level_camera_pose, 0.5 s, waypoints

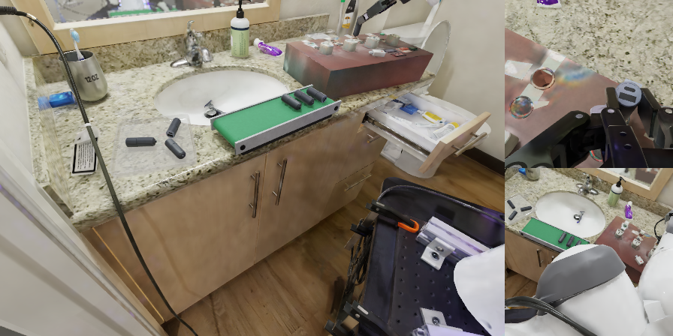R 375 200 923, -55 71 44, 62 0 79, 21. Camera 354, 3 70 71, 100 -4 0
R594550481445571544562500579021

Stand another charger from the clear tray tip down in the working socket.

R594553481445571544562499579000
